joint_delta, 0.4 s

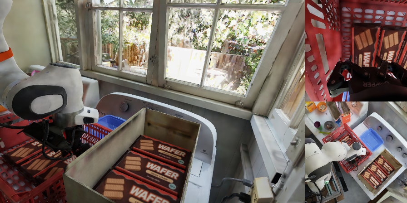R joints 5 8 3 -157 -3 166 -4, 379 66 45, -2 0 -100, -27 96 0, 87. Camera 240 -392 482, 70 60 -38, 68 -73 11

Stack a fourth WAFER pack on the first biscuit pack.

R502517498502497522503501
